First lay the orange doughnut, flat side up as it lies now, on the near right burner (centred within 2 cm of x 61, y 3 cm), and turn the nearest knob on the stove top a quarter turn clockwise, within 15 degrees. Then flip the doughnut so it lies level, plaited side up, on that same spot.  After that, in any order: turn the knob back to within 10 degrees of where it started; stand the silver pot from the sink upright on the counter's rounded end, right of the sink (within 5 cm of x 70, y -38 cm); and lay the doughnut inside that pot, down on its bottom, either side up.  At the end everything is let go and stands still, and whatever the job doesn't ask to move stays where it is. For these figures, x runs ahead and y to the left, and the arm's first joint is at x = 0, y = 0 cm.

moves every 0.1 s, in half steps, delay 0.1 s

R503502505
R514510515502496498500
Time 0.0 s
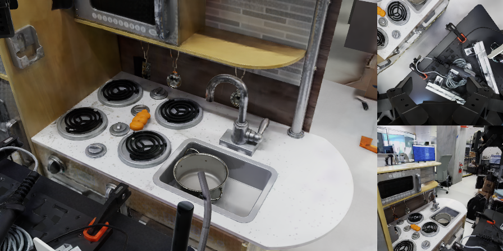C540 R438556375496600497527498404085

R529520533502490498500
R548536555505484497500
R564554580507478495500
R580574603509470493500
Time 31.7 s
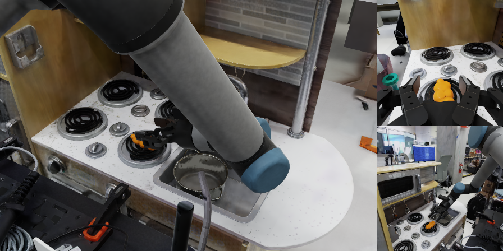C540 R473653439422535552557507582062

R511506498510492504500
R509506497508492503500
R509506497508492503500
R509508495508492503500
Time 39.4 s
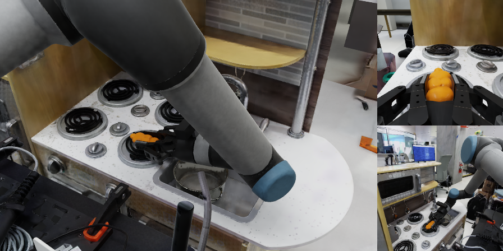C540 R469663441416527547549500587035

R496450497494506489490
R496446497494506489490
R496446497494506489490
R496454499495506491490
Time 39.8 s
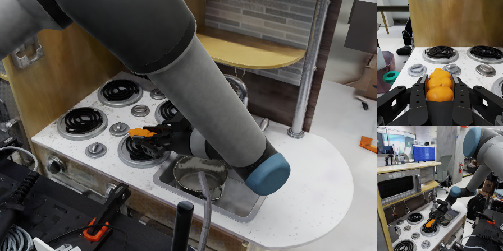C540 R469658441418531548550501586035

R498464500533490471490
R500476500571472451490
R502484502607456433490
R502488502629446418490
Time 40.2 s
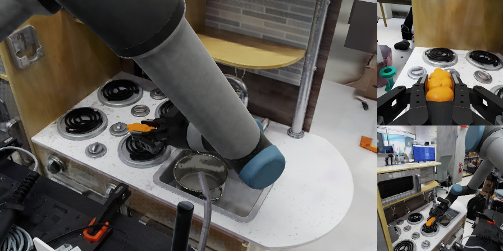C540 R468655441419534549544481587035

R502490502641440412490
R502492502647438409490
R504492503650436408490
R504492503654436404490
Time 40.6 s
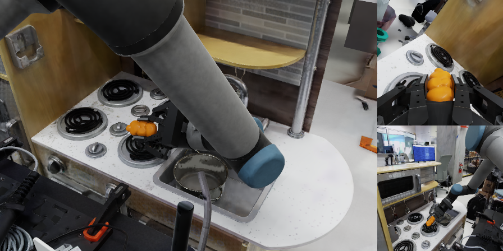C540 R468655441420535549509426567035

R504492503656434403490
R504492503661432400490
R504492503665432398490
R504492503668430397490
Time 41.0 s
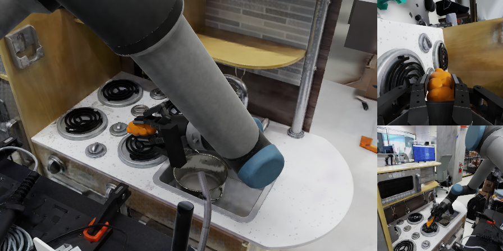C540 R468655441420535549468406514035

R504492503672428393490
R504492503677426392490
R506492503679426390490
R505492505683424387490
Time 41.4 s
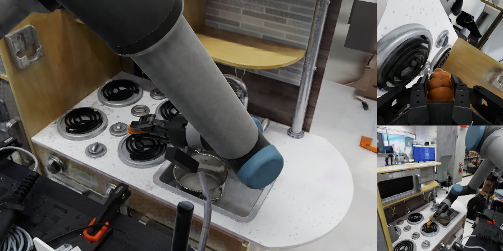C540 R468655441420535549443431455035

R505492505652438408490
R505492505620452427490
R505492505588466448490
R505492505556478467490
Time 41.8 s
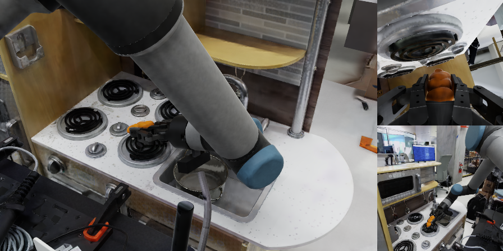C540 R467655440420535549444485419035

R505492505531490483490
R505492505516496491490
R507492505509500495490
R507492505
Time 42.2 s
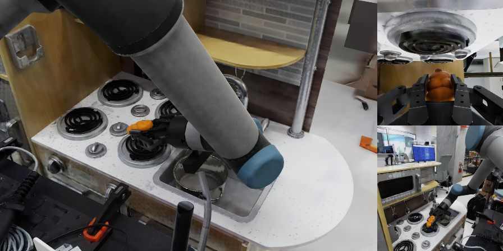C540 R467654440420534549448499415035

R507492505
R505494505
R504494503
R502496500
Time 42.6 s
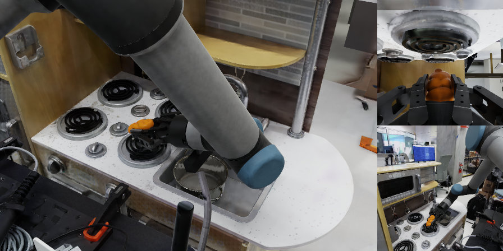C540 R468654441420534550447501415035

hold
hold
hold
hold
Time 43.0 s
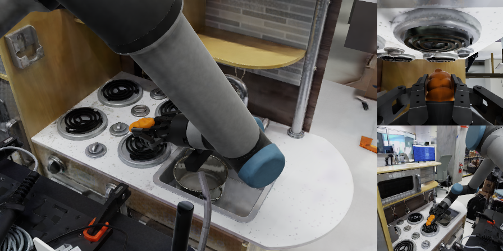C540 R468653441421534551446501416035

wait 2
R498510500
R498518500
R498524502
R496528501
R496528501
R496528501
R496528501
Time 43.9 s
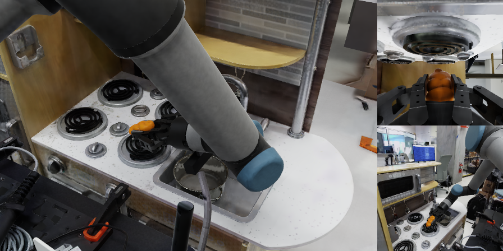C540 R468656441421534551446501416035

R496526501
R496524501
R495522503
R495520503
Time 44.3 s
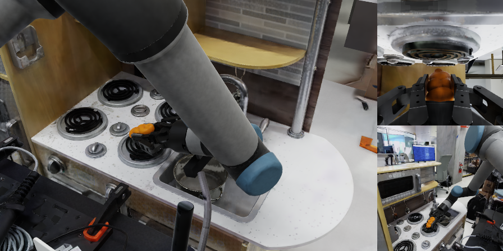C540 R468658441421534551446501416035

R495520503
R495518503
R495516503
R497516504
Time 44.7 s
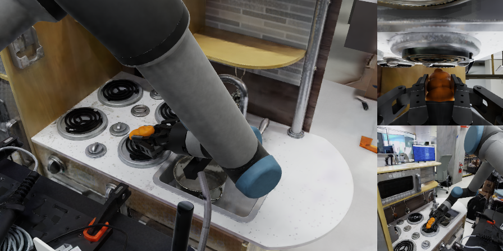C540 R468659441421534551446501416035

R498516502
R498516502
R498516502
R498516502
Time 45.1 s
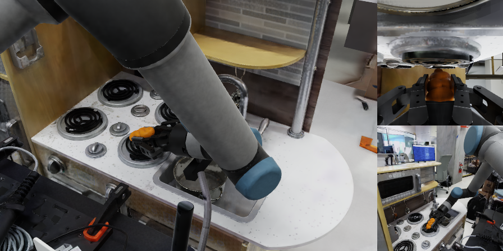C540 R468660441421534551446501416035

R498514502
R500514500
R500514500
R500516500
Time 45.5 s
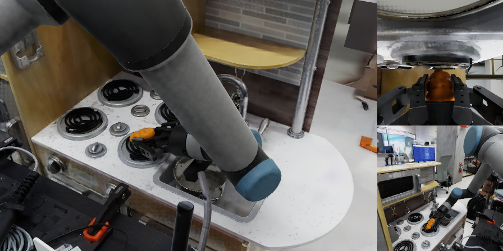C540 R468661441421534551446501416035

R500514500
R500512500
R498510500
R498510500
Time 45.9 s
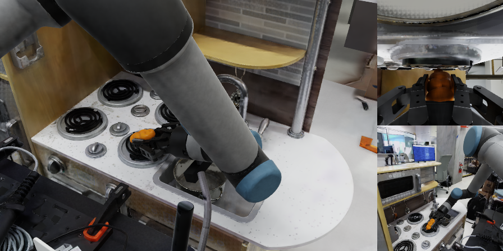C540 R468662441421534551446501416035

R498508500
R498508500
R498506500
R498506498
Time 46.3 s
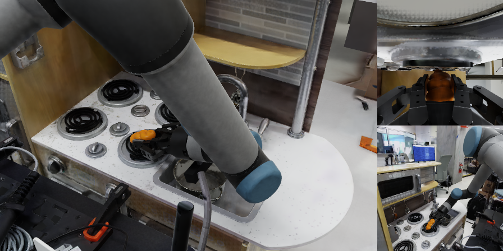C540 R469663441421534551446501416035

R498504498
R496504497
R496504497
R496504497
R496504497
R498504498
R496504499
R496504499
R496504499
R496502499
R498502500498500502523
R498500500498500502523
R498500500498500502523
R496500497498500500523
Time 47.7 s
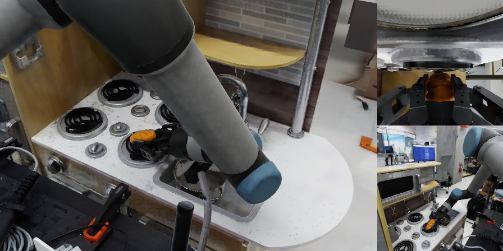C540 R469663441421534551446501416035

R496498499500498500522
R498498500500498500508
R498486500492506497500
R498474500485512495500
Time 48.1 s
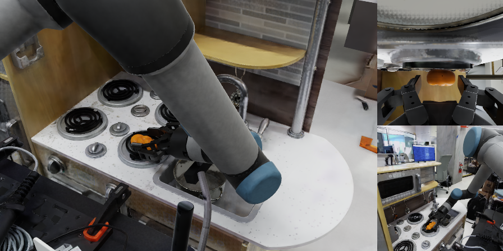C540 R468663441421534551446500416058

R500464500479518492500
R500454500473522489500
R502448500471526489500
R502446500472526487500
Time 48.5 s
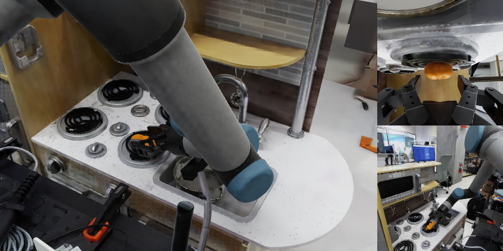C540 R468660441426541553440495420058

R502452500475522490500
R500460502481518491500
R498470502487512494500
R498480502492506497500
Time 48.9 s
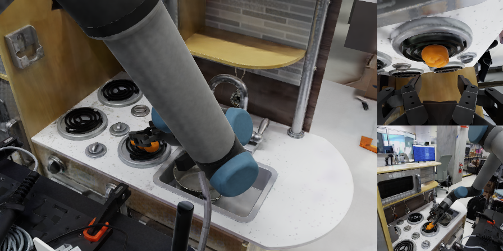C540 R469655441433549555433490427058

R498486502494504497500
R498490502
R498492502
R498492502
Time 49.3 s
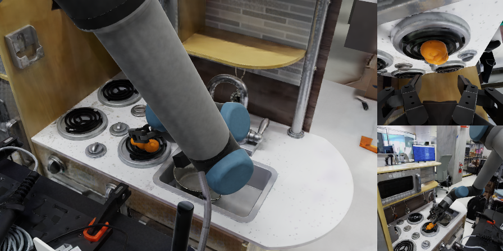C540 R469654441434551555431489428058

R498494502
hold
hold
hold
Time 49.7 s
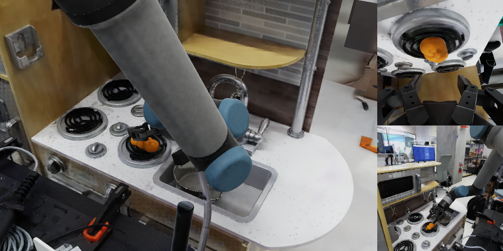C540 R469653441434551555431489428058

hold
hold
R490504498490510496466
R480506499479520492466
R468508499469528489466
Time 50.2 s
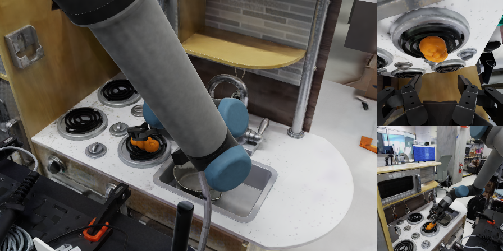C540 R468653441436553555430488430058

R462508500462536485490
R457506501458538483475
R455506501456542482490
R455506501456542482500
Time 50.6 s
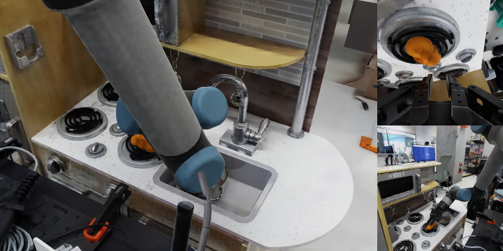C540 R463654441447565554420482443024

R456506499456544482500
R456506499456544482500
R456504499454544482500
R456504499454542482500
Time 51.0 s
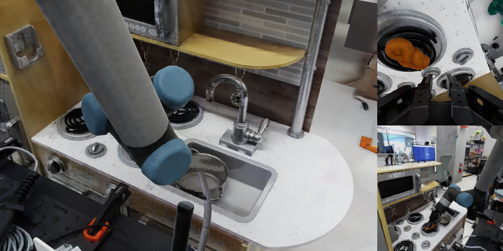C540 R458655441461578548410479461024

R456504499454542482500
R456504499455542480500
R456504499457542480500
R456504499457544480500
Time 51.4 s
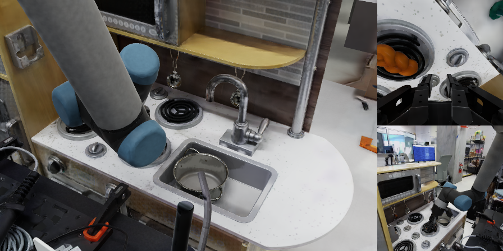C540 R452656441475589537404480481024

R456504497457544480500
R456506497455544480500
R458506497456542482500
R466504498464534486500
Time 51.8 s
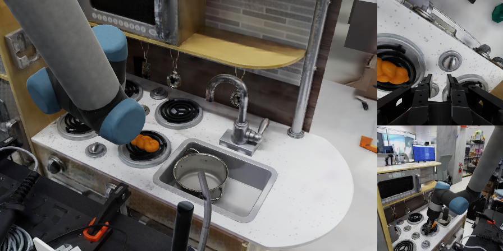C540 R447657440487596523401486502024

R470506499466534486500
R474508500466532484500
R480508501470528487500
R484512501476524488500
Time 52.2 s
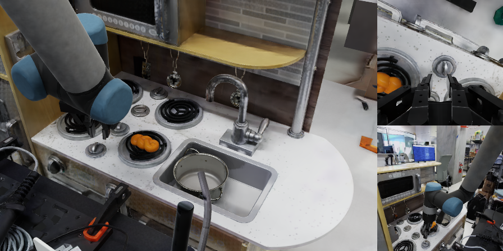C540 R443658440495599510402494517024

R486514502481518491500
R486518502487514494500
R488520502489510496500
R490518500492508497500
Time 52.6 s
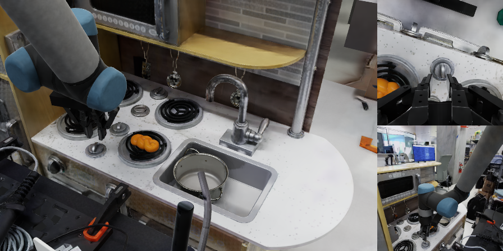C540 R441659440499600502403499524024

R492520501494504499500
R494520499
R496520499
R496520499
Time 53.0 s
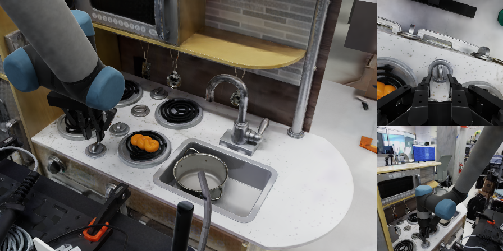C540 R440661440500600500403500526024

R498520500
R498518502
R498518502
R500514502
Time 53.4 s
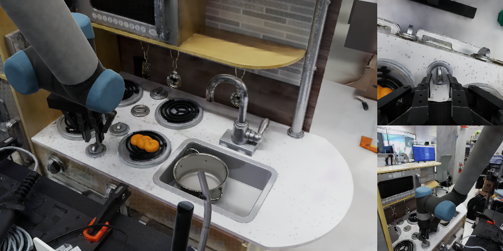C540 R440662440500600500403500526024

R500514500
R500514500
R500514500
R500514500
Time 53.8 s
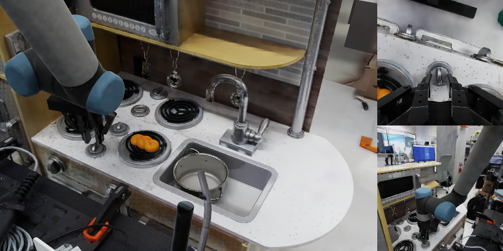C540 R439663440500600500403500526024

R500514500
R502514500
R502514502
R502514502
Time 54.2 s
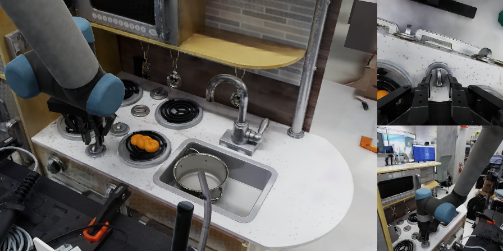C540 R439665440500600500403500526024

R502514502
R502514500
R500512500
R500510500
